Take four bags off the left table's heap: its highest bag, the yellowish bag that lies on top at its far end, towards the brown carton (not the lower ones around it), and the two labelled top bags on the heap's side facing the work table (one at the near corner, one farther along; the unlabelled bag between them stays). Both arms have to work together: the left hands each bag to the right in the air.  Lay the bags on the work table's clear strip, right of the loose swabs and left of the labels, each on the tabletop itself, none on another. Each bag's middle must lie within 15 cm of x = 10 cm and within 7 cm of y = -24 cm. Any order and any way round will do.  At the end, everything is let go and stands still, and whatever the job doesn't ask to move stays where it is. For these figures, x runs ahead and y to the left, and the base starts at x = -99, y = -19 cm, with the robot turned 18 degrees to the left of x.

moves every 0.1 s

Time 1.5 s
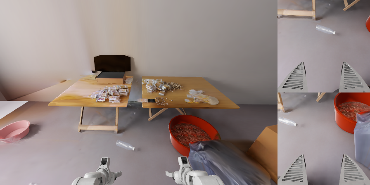C530 R564716347498586550600502501119e557611229 L457716347504586551600496499119e442611229 E500530

L497498502e498500500 B500500498 E503500
L489492508502498500500e493499501
L479482517504497501500e486498502
L468472525506496502500e480497504
L462463530507495502500e474495506
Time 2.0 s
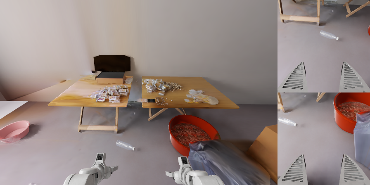C530 R564716347498586550600502501119e557611229 L448708355501583556600496504119e436610230 E500530

L459455533507495502500e469493507
L459446535508495502500e466490509
L462439536509496502500e464487509
L467436533509498502500e463485509
L472433530509500502500e463482510
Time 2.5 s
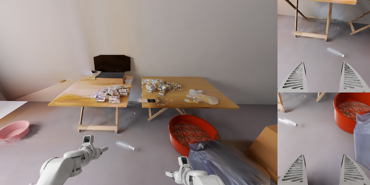C530 R564716347498586550600502501119e557611229 L431679371496574568599496511119e419604234 E500530

L479432526508501503500e465480510
L487434521507502503500e467479511
L494439516506503503500e470479511
L497446511504503503500e474479510
L501453507503504503500e478480509
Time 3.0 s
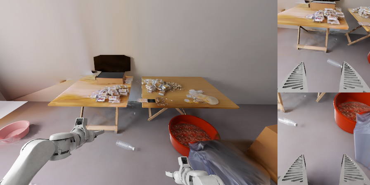C530 R564716347498586550600502501119e557611229 L428649380496566575600497507119e405595238 E500530

L502462505503504503500e482483507
L503473502502503503500e487487505
L502484501e492492503
L500492501e497497501
L500497500
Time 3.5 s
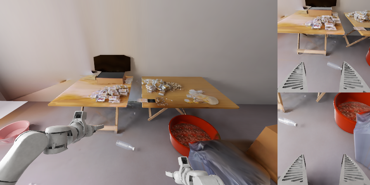C530 R564716347498586550600502501119e557611229 L429639380497564576600500504119e400590240 E500530

hold
hold
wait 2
R502497503e501500501
R507489511502503499500e503501502
R513476523505505499500e505501504
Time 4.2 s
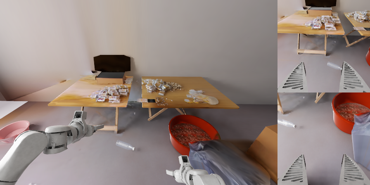C530 R566713350500585552600501499119e557612230 L429639380497564576600500504119e400590240 E500530

R518463532508507498500e507502506
R522453537509509498500e510502507
R524445538509509498500e512502510
R524438538509509498500e513502511
R522434534510509498500e514502511
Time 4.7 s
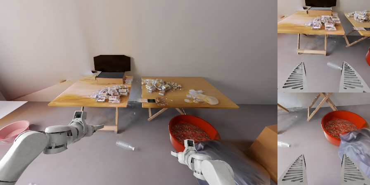C530 R576687367511576564598500483119e563612233 L429639380497564576600500504119e400590240 E500530

R519432529509508498500e515501511
R516433523508507498500e515501512
R513435518508506498500e514500511
R510441512507504498500e512500510
R507448508506503498500e511500509
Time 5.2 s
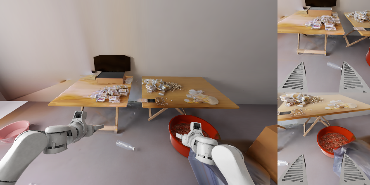C530 R582656375520567571596501472119e569613237 L429639380497564576600500504119e400590240 E500530

R504457505504502498500e510500509
R503468503503501498500e507500508
R502480503e504500504
R501491502e502500502
R502496502
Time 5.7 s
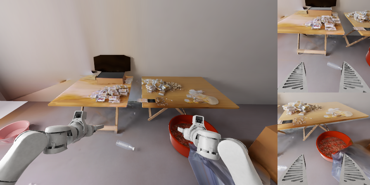C530 R583645376523564573596500470119e572613240 L429639380497564576600500504119e400590240 E500530

R501498501
R501498501
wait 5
B505499500
B510499500
B514499500
B518498499
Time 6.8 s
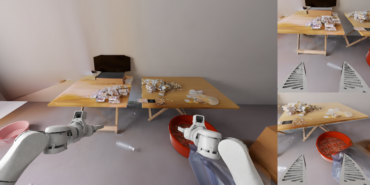C530 R583644377523564573596500470119e572612241 L429639381497564576600500504119e400590241 E500530

B520498499
B521497500
B522497500
B522497500
B522497499
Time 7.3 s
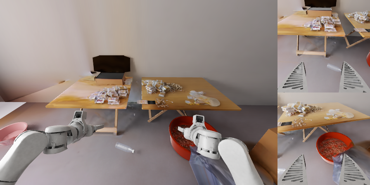C530 R581644375522564573596500471119e570612239 L427638379497564576600500504119e398589238 E500530

B522497499
B521497500
B521497500
B521497500
B521497499
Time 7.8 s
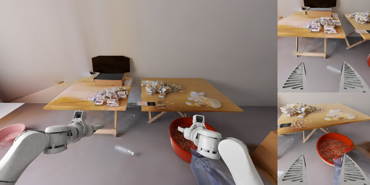C530 R581645378522564573596500471119e570613242 L427640382497564576600500504119e398590241 E500530

B521497500
B522497500
B522497499
B522497499
B522497500
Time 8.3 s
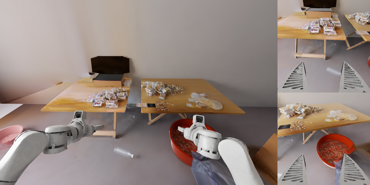C530 R584644379522564573596500471119e573612243 L430639382496564576600500504119e401589242 E500530

B521497500
B521498500
B521498500
B521498500
B522497499
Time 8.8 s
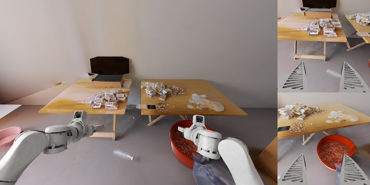C529 R581641377524564573595500469119e568609241 L427636382498564576600500503119e396587243 E500530

B522497499
B522497500
B522497500
B521497500
B521497500
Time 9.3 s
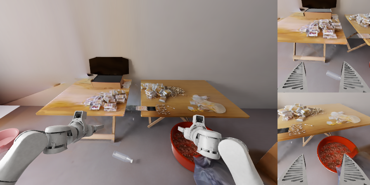C530 R583642378523564573595500470119e570610242 L429636383498564576600500503119e398587243 E500530

B521497499
B521497499
B522497499
B522497500
B522497500
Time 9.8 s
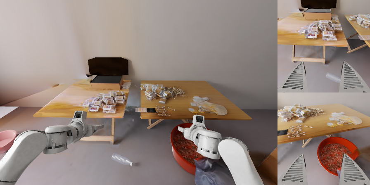C529 R577642380523564573596500470119e566610244 L423637384497564576600500504119e394587243 E500530

B522497500
B521497500
B521497499
B521497499
B521497500
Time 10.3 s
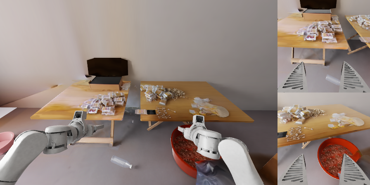C530 R575643380523564573596500471119e563611244 L421637384497564576600500504119e391588243 E500530

B522497500
B522497500
B522497500
B521497500
B521497499
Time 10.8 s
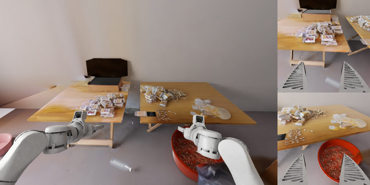C530 R579644378522564574596500472119e569612242 L425638380496564576600500505119e397589240 E500530

B521497499
B521497500
B522497500
B522497500
B522497499
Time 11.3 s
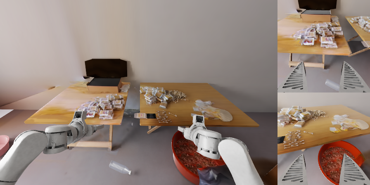C530 R579643378522564573596500471119e568611242 L425638382497564576600500504119e396589242 E500530

B522497499
B521497500
B521498500
B521498500
B521498500
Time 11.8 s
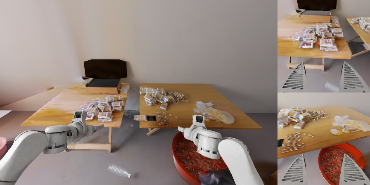C531 R583646372523564573596500470119e572614236 L429640376497564576600500504119e400591236 E500530

B522497499
B522497499
B522497500
B522497500
B521497500
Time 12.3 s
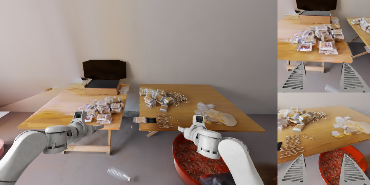C530 R580643378523564573596500470119e568611242 L426638382497564576600500504119e396588241 E500530

B521497500
B521497499
B521497499
B522497500
B522497500
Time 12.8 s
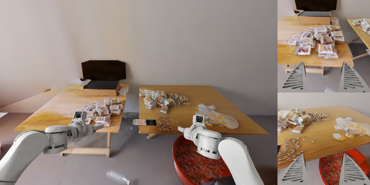C529 R581645374522564574596500471119e570613238 L426639377496564576600500505119e398590236 E500530

B522497500
B522497499
B521497499
B521497500
B521497500
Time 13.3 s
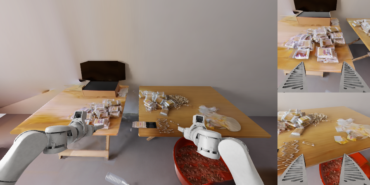C530 R580642380522564573596500471119e570610243 L426637383496564576600500504119e398588242 E500530

B521497500
B522497500
B522497499
B522497499
B522497500
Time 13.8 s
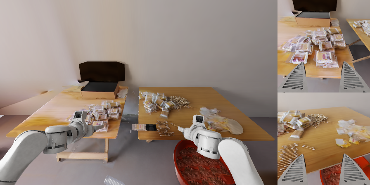C530 R582643378522564573596500471119e570611242 L427638381497564576600500504119e399588241 E500530

B521497500
B521497499
B521497499
B521497500
B517498500
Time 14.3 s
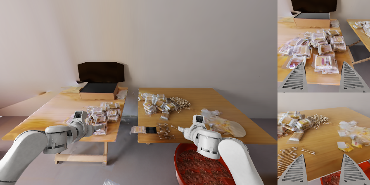C530 R579643378522564573596500471119e568611241 L425638381497564576600500504119e396588240 E500530

B512498500
B507499500
hold
hold
hold
hold
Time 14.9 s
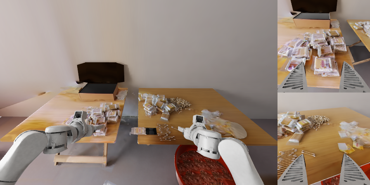C530 R581643375522564573596500471119e570611239 L427637378496564576600500504119e399588238 E500530

R497499501 L500506502500500500466
R493497502 L500511504500500500466
R490496503 L499513504500500500486
R489497503e480500503 L498512504
R488498503e477500502 L498514504
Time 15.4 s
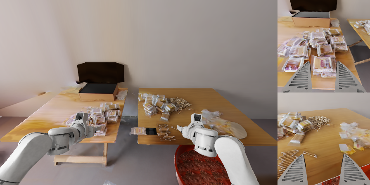C530 R579641376523564573596499471119e566611241 L427642380497564577600500504083e399588238 E500530

R485499503 L499516504500501500500
R488498504501499500500 L499513503
R491499504501498499500 L498511502
R491499504501497499500e494500498 L499511502
R491498504502495498500e498500496 L499508502
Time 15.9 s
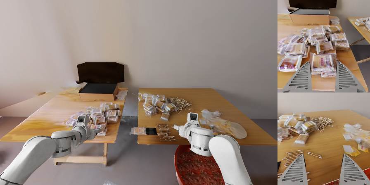C530 R574640378521562575597499474119e563611241 L427648381498564577600500503083e398588239 E500530

R487499503502493498500 L499504502
R490502501502493497500 L499502502500500500465
R492500502502492497500 L499502501500500500465
R492500502502492496500 L500500501500500500484
R491500503503492496500 L500499500500500500485
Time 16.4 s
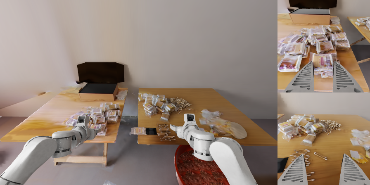C530 R568639380513559580599495488119e571611238 L427648382498564577600500503064e399588239 E500530

R491501503503492496500 L502495500500500500485
R492501502502492496500 L504492500500500500485
R492500502502492496500 L507489502
R492500503503491496500 L509489502
R491501503503491497500 L511489503
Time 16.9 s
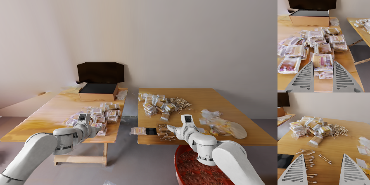C530 R564639382504554584599489503119e583609235 L429644382497564577600500504064e399589241 E500530

R492502502502492496500 L512491503501501500490
R492501502502492496500 L515493503501503501490
R491500503503492496500 L515494502502505502490
R492501503503492496500 L513494503503507503490
R491502502502491497500 L512495503503507503490
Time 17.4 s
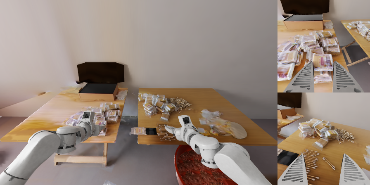C530 R559638383494550586597482517119e593606235 L437640384502562579600503496064e398587242 E500530

R491502502502491496500 L512497502503508504490
R491502502503492496500 L513497503504509504490
R491500503503492496500 L513497502504509504490
R491501503503491496500 L513498502503509505490
R491500503503491496500 L513498502503509505490
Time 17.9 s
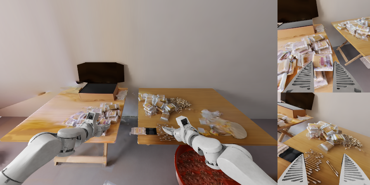C530 R555639385485547587593476529119e601602235 L443639385509558581598509482064e394582243 E500530

R491499504503492497500 L513497503504509504490
R491499504503492497500 L513497503504509504490
R491499504503491496500 L512500502504509504490
R491499504503491496500 L512500503504509504490
R491498504503491496500 L512500503503509504490
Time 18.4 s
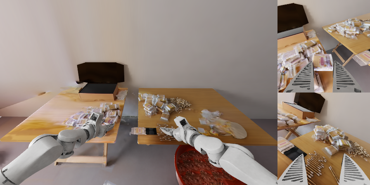C530 R550638386474544586585468542119e608597237 L452637386521553583592518465064e391577245 E500530

R490498504503492496500 L512499503503509504490
R490498504503492497485 L512497504504509504490
R490498504503491497485 L512498504504509504490
R491499504503491496495 L512498504504509504490
R491499504503491496500 L512498504504509504490
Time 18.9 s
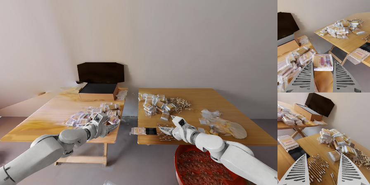C530 R545638388465542583576462552103e611594240 L458637387530550582585526453064e389573247 E500530

R490498504503491496500 L513498505505509504490
R490498504503492497500 L512498505505509504490
R490498504503492497500 L512498504504509504490
R490498503503491496500 L512498504504509505490
R491497504503491496500 L513497505504509504490
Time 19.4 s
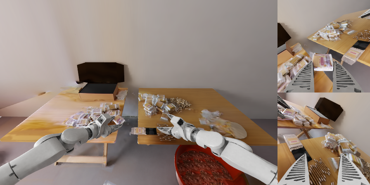C530 R540638389454541579564454562103e614592244 L466637389541546579572536441064e388571252 E500530

R491498504503491497500 L513497505504509504490
R490498503504491497500 L513497505504509504490
R490498503504492496500 L513497504504509504490
R490498503503492496500 L512497505505508504490
R489498503503491497500 L513498504504509504490
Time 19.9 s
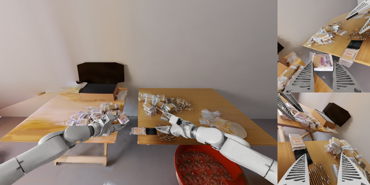C530 R536637391446540574553448567103e615591249 L472636390549544575561544434064e389570256 E500530

R490497504503491497500 L514498504504509504490
R490497504503491496500 L513496505505509504490
R489497503503491496500 L514497504504509503490
R489497503503491497500 L514497504504509503490
R489497503503491497500 L514497504504509504490
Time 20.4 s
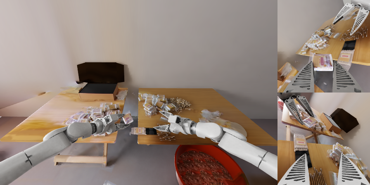C530 R531637392437541566537441572103e614590256 L480636391559544568545553428064e391570262 E500530

R489497503503491497500 L514497504504509504490
R489497503503491497500 L514497505504509503490
R489497503503491497500 L514497504504509503490
R489496502504491496500 L515496504504509504490
R489496502504491496500 L515496503504509504490
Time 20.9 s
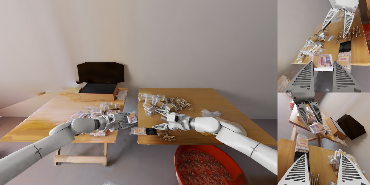C530 R526636393430542558522436573103e611589263 L488636393566544561529560426064e394571268 E500530

R489497501503491497500 L514495503505509503490
R489496501503491497500 L514496503505510504490
R489496501503491497500 L514495503504510504490
R489495501503492497500 L514493503504509503490
R492496500502495498500 L509495502503505502490
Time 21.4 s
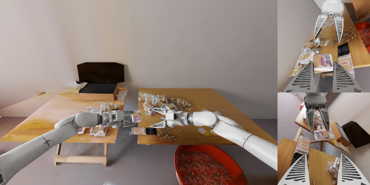C530 R522633394425543550509432572103e608589270 L494633394572544553514567427064e397571275 E500530

R491496499501495498500 L508495501502505502490
R488496497501494497500 L511495499503508504490
R486492499502495498500 L513492500503507503490
R485493498501496499500 L513490501502504502490
R485494497501497499500 L513493500501504502490
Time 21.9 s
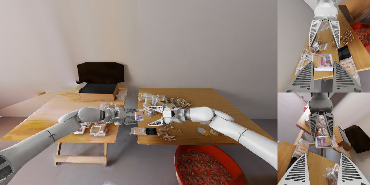C530 R517630394423544546503430572103e606588274 L499630394575545548505570428064e399570279 E500530

R486494498 L513493499501504501490
R487495498500498498500 L512493500502503501490
R489497498 L510495499
R491497499 L509496499
R494501499 L505499499
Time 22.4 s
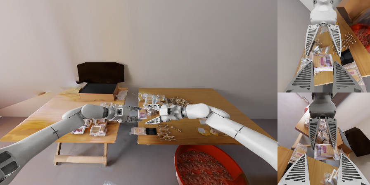C530 R512627394422545545500430571103e605588276 L504626394576545546501571429064e400569281 E500530

R497503498 L502501499
R499503498 L500503499
R500504498 L500503499
R500504498 L500503499
R500504498 L500503499
R500503499 L500502499
R500502499
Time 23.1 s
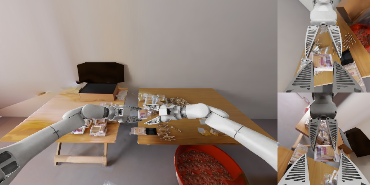C530 R511627394422545544500430571103e605588276 L505626394576545546501571429064e400569281 E500530

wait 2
R499500500
R499499501
R499499501500500500460
R498498502500500501460
R499498501500500500465
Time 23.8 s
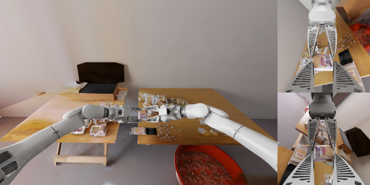C530 R511627394423545544500430571064e605588276 L505627393576546546500571429064e400569281 E500530

R499498500500500500483 L500498501
R499498500500500500484
R499499500500500501484
L499499501500500500533
L499499501500500500533
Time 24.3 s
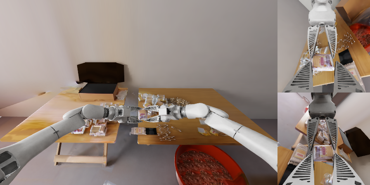C530 R511627394423545544500430571064e605588276 L505627393576546546500571429083e400569281 E500530

R502499500 L496499501500500500523
R505499500 L493499501
R511500500 L488500501
R514500500 L486501501499499500500
R515501499500501500490 L485502501
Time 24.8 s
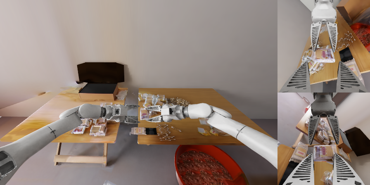C530 R515627394423545544500430571064e607587275 L500626394576545547501571429095e399568280 E500530

R515501499499504502490 L485503500498497498500
R515501499498507503490 L484502501498494497500
R516505498497508502490 L485504500497494498500
R516505498497509503490 L485505499496493498500
R517505498497510504490 L484503501496491497500
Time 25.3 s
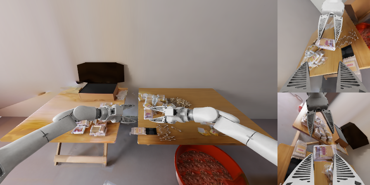C530 R521626393426542552512432572064e611587268 L493625396573543553513568428095e395568276 E500530

R516507497496510504490 L485505500496491497500
R516507496496511504490 L485506500496491497500
R516506496496511504490 L485505501496491496500
R516508495496511504490 L486505501496491496500
R516508496496511504490 L486506501496491497500
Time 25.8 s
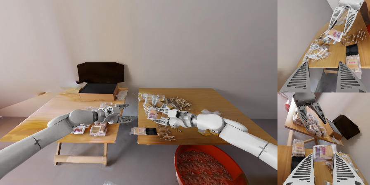C530 R528627392433540563531438572064e615587258 L485625398566541563530562428095e393568270 E500530

R516509495495511504490 L486505501496491497500
R516507495496510504490 L486505501496491497500
R515507495496510504490 L486505501496491496500
R515508495496511504490 L486505501496491496500
R515508495496511503490 L486506501496491497500
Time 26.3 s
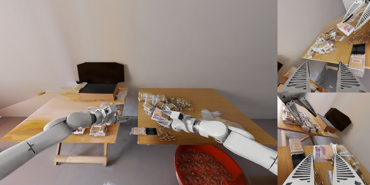C530 R535628391443539572549446568064e617587250 L478626400558541571546556431095e391568265 E500530

R515509494496511503490 L486505501496491497500
R515508495496511504490 L486504501495491496500
R515508494496510504490 L487505502495491496500
R514507494496510504490 L487505502496491497500
R514508494496511504490 L488504502496491496500
